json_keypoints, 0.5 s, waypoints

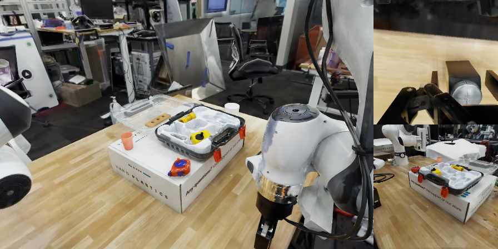R 289 79 32, -1 1 -100, 1 100 1, 65. Camera 264 453 543, 47 -73 -49, -85 -53 -3
{"arm": {"points": [289.7, 77.4, 151.9, 288.5, 36.2, 31.4, 289.3, 121.3, 32.4]}}

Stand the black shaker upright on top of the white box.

{"arm": {"points": [291.0, 76.0, 152.5, 290.3, 66.2, 32.5, 290.5, 86.4, 32.5]}}
